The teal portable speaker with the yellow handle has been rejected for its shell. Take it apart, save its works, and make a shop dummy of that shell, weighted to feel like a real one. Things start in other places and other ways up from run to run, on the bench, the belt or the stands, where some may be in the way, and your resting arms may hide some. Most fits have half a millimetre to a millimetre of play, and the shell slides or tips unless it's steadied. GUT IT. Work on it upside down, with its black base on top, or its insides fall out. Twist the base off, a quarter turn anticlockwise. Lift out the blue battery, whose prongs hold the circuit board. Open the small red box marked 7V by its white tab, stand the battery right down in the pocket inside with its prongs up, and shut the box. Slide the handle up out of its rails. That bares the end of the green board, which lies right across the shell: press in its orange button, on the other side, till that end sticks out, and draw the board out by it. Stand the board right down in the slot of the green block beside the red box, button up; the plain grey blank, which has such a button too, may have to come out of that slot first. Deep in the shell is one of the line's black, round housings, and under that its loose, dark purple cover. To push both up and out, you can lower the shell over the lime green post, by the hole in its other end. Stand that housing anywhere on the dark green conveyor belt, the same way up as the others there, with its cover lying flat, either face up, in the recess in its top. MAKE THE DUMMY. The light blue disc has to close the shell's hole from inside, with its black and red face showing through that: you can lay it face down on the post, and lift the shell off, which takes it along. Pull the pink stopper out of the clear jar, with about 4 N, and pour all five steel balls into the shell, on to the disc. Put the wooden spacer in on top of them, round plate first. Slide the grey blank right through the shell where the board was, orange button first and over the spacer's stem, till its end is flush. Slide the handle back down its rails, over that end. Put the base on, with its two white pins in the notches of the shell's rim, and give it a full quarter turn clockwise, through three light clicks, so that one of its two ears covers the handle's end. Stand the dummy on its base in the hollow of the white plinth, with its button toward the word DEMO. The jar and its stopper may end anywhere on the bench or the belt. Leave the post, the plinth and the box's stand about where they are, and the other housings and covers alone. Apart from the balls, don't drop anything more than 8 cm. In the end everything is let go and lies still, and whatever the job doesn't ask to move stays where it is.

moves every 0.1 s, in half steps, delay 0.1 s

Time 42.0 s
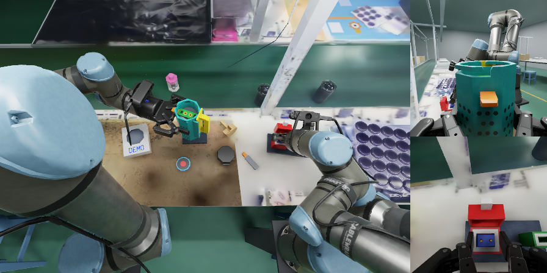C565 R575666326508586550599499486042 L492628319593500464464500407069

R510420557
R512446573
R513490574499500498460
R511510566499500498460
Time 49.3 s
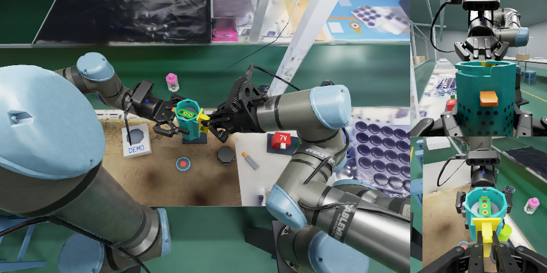C565 R498620316428563528537500593015 L492628319593500463463500407069

R502428499
R500424500
R500422500
R500422500
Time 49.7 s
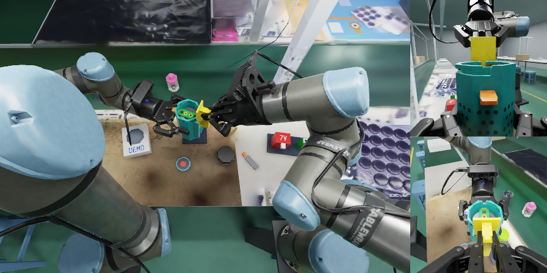C565 R499609316428563528537500593015 L492628319593500463463500407069

R500422500
R500424500
R511458491498498489490
R520488483499494479490
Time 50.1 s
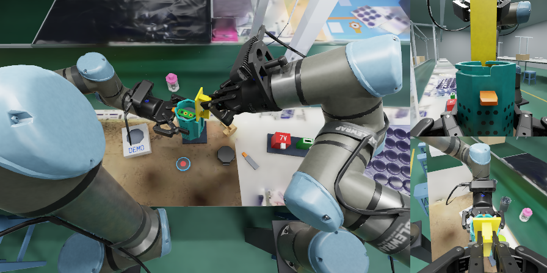C565 R499596316428564528537500593015 L492628319593500463463500407069

R539542469496490460490
R548574461496486451490
R561608450495484439490
R562616448494482438490
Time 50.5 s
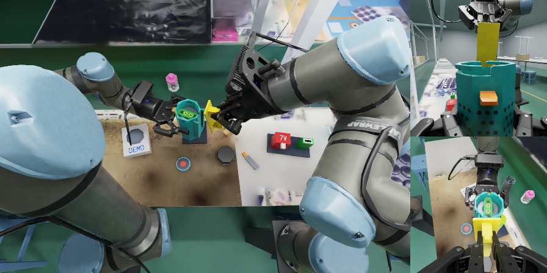C565 R505602311442578523531495595015 L492628319593500463463500407069

R563624447494480433490
R564624448494480433490
R564626448494480433490
R566624447494482433490
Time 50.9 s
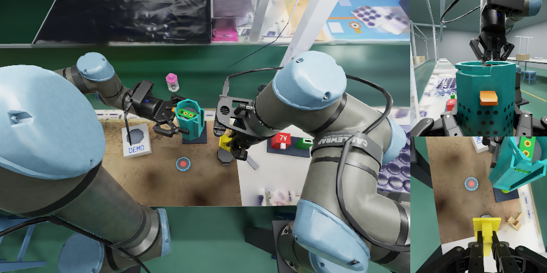C565 R517625302477596514516489598015 L492628319593500463463500407069

R564626448494484433490
R566626447494482433490
R564624448492482434490
R564624448492482434490
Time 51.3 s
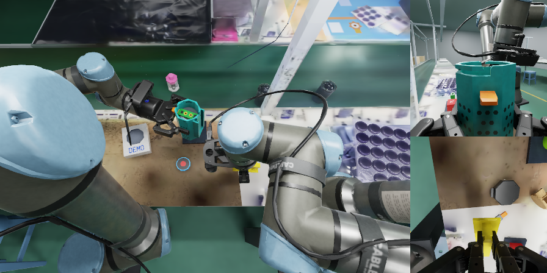C565 R529648292518598510500490599015 L492628319593500464464500407069

R559622451495484439490
R557620455495484442490
R539598469496488460490
R525580480498492473490
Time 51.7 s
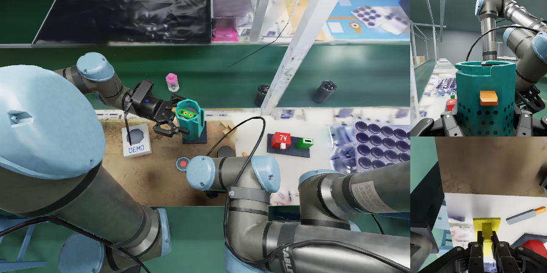C565 R542673282557581511485498599015 L492628319593500464464500407069

R508550490499498491490
R504534495
R497514499
R500506500
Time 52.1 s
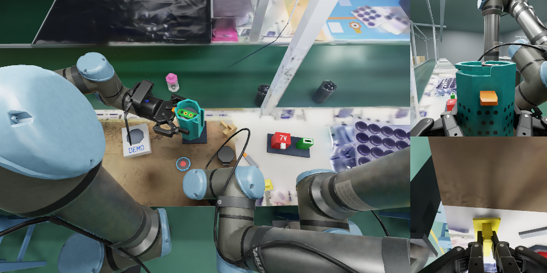C565 R544682280563577511483500599015 L492628319593500464464500407069

R498500501500500500517
R498500501500500500517
R498500501500500500517
R498500501500500500510
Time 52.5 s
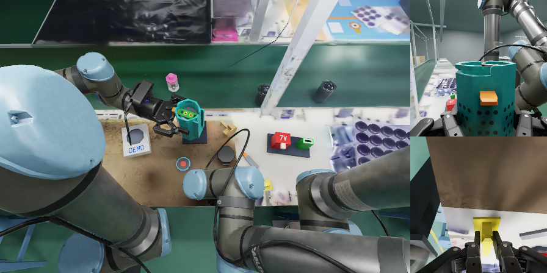C565 R544683280563577511483500599027 L492628319593500464464500407069

hold
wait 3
R486484497
R474468495
R455440500499502506500
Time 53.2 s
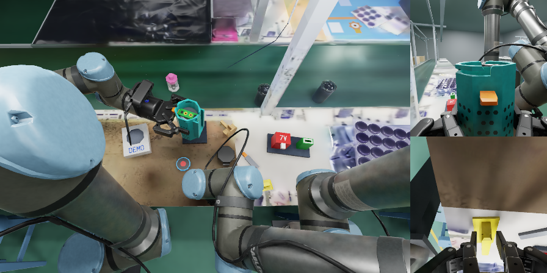C565 R543682280563576511483500599032 L492628319593500464464500407069

R449424506498502513500
R439398519496506524500
R436384526493508530500
R434374534491510534500
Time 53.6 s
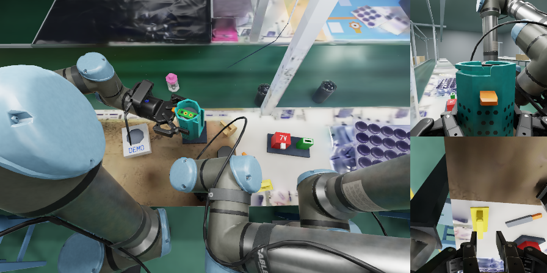C565 R533666282556582508485500599032 L492628319593500464464500407069

R436376533491510534500
R435378536491510534468
R433378537491512534468
R433380539491512534468
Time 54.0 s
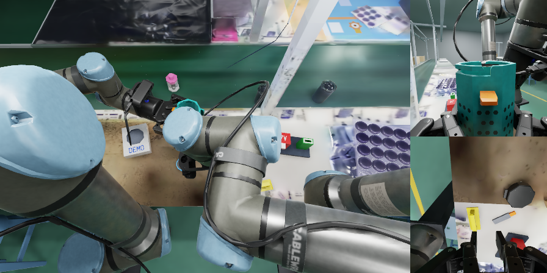C565 R520643288537593500491504600024 L492628319593500464464500407069

R431380540492512536484
R428382543491514534500
R427384545491514534500
R423390550489516532500
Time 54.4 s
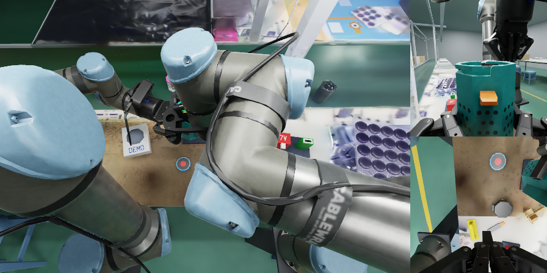C565 R507621296515599492498508600000 L492628319593500464464500407069

R420394554489518532500
R413410561489522528500
R410424567490524525500
R420466568490526514500
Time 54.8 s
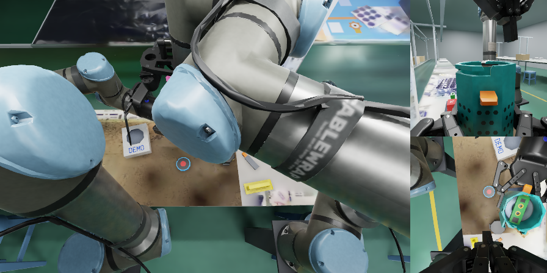C565 R492603307494599485508515599000 L492628319593500464464500407069

R430496565490526506500
R434538569488528496500
R429554575487530494500
R441568565489526493500
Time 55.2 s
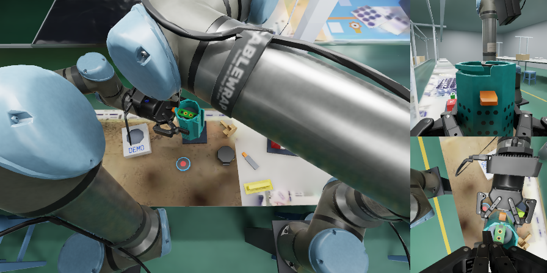C565 R478603319488597480524522594000 L492628319593500464464500407069

R456566546491520496500
R479566523496508498500
R489568509
R499544498
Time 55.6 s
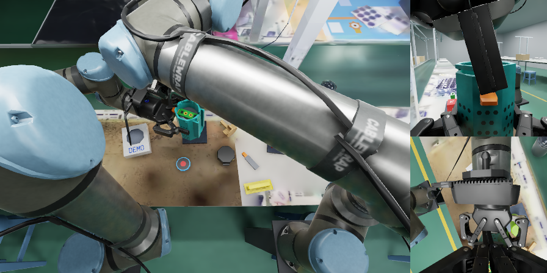C565 R471615328488597477535526590000 L492628319593500464464500407069

R499520498
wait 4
R510502494
R520502490
R528500488
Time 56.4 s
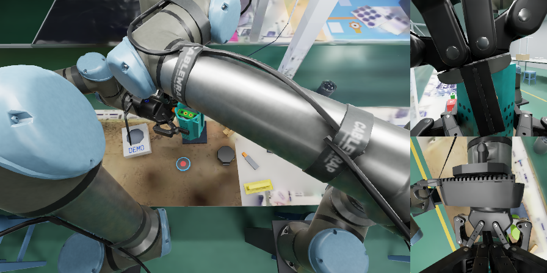C565 R472619327489597477535526590000 L492628319593500464464500407069

R527498490
R517498494
R508498497
hold
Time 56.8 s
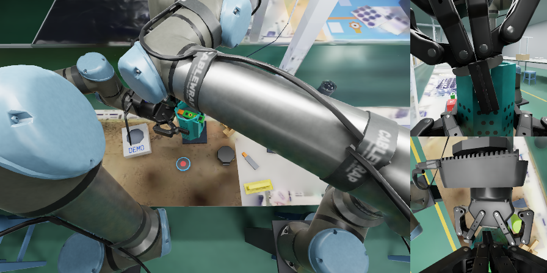C565 R476620325489597477535526590000 L492628319593500464464500407069

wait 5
R498466501
R497432502
R511420498503502501500
R526436493506502499500
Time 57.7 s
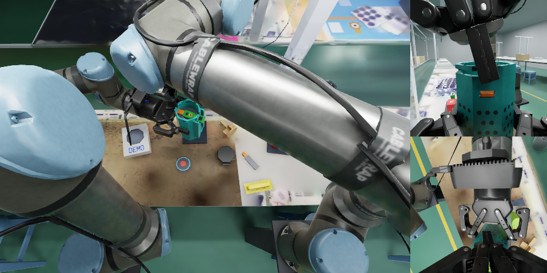C565 R476612326488597477535526590000 L492628319593500464464500407069

R566458481513500494500
R593470471519500493500
R608498459524500490500
R604518455529502489500
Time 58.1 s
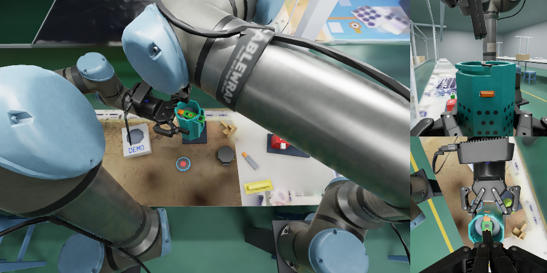C565 R488605322491599486536516592000 L492628319593500464464500407069

R576530460524500490536
R554526469519500493536
R521516485510500496536
R507508493503500498522
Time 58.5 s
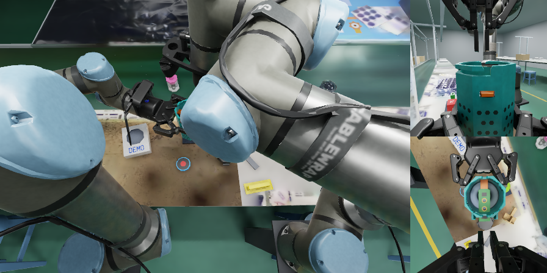C565 R502609315497600500537501593020 L492628319593500464464500407069

R497500499500500500509
hold
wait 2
R492526503
R485552507
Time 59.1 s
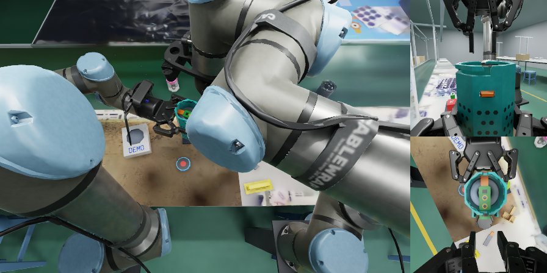C565 R502610315497600501537500593036 L492628319593500464464500407069

R483566506
R483560506
R490536504
R497516502
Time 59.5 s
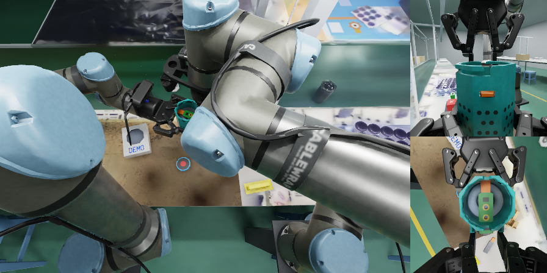C565 R499620316497600501537500593036 L492628319593500464464500407069

R500500500500498500464
R500500500500498500464
R500500500500498500464
R500500500500500500479
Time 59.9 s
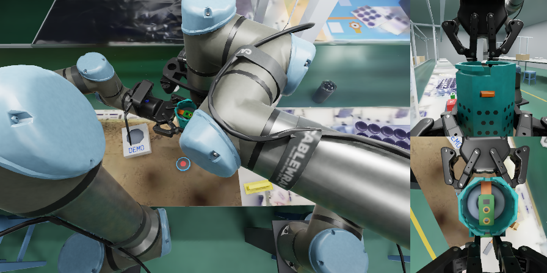C565 R499621316497600501536500593022 L492628319593500464464500407069

R500500500500500500479
R500500500500500500479
R524500490
R547502480
R566502473
R567502475
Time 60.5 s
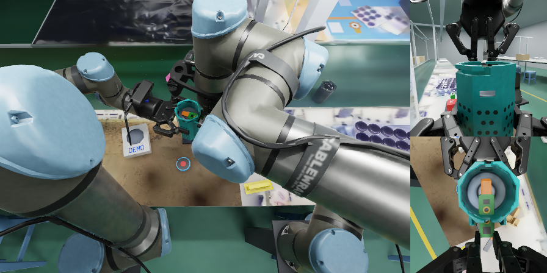C565 R504621314497600501536500593021 L492628319593500463463500407069

R567502475
R567502475
R564510482500514500490
R565516488500530500490
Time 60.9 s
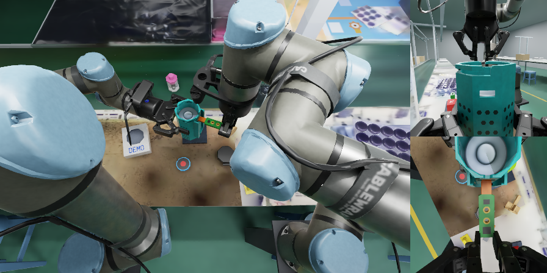C565 R516621310497600501537500593021 L492628319593500463463500407069

R573532500498558501490
R580540507498576501490
R584548514498590501490
R579548514500592500490
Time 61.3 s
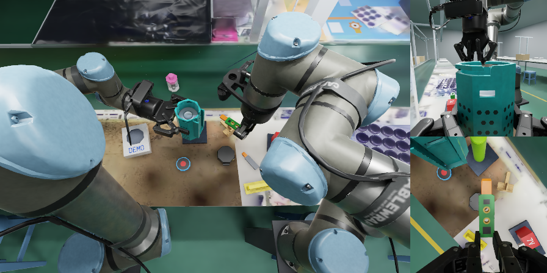C565 R528626309497600501563501578021 L492628319593500463463500407069

R578550515501594502490
R578550515501594502490
R579550517498594501490
R577548518498594501490
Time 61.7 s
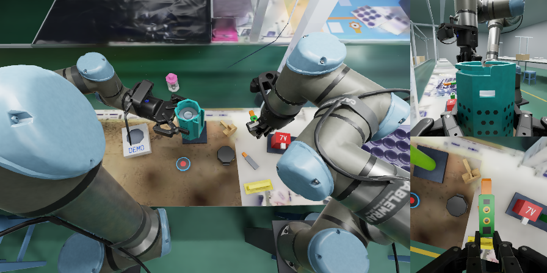C565 R544636313498600503598501522021 L492628319593500464464500407069

R577550518498596501490
R576550516500596500490
R576552516500594500490
R576550516500594500490
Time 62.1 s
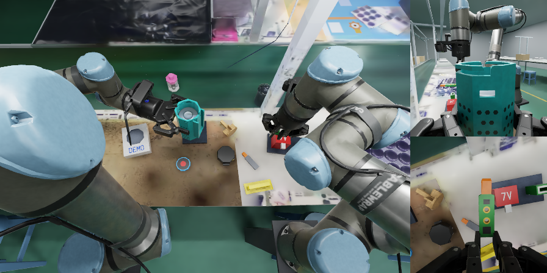C565 R558645316499600503592502462021 L492628319593500464464500407069

R577552518498594501490
R577550518498594501490
R576552516498594501490
R575550515500594500490
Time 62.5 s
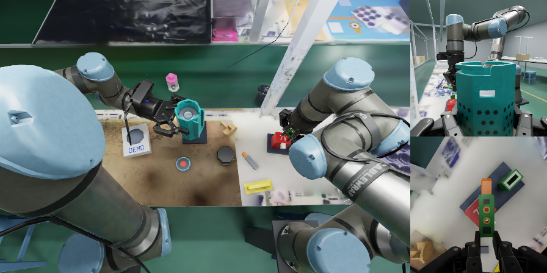C565 R572655319501600502554502416021 L492628319593500464464500407069

R573548516500590500490
R569546513500584500490
R554536511498566501490
R542528507498550501490
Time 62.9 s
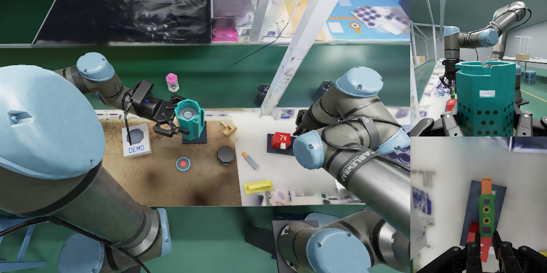C565 R585663322501600502502501400021 L492628319593500464464500407069

R519512505500524500490
R509504504500510500490
R500500500
hold
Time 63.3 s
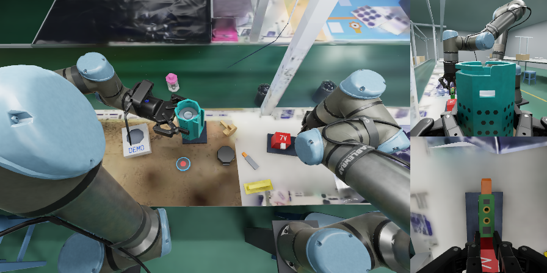C565 R589666322502600501485501401021 L492628319593500464464500407069

hold
hold
R498514501501502502490
R500528500502502503490
R502526499
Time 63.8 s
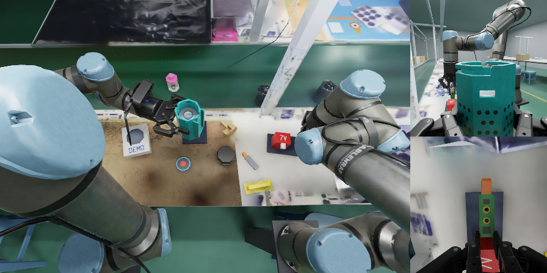C565 R589667323501600501485501401021 L492628319593500464464500407069

R502512499
R500502500500500500515
R500502500500500500515
R500500500500500500515
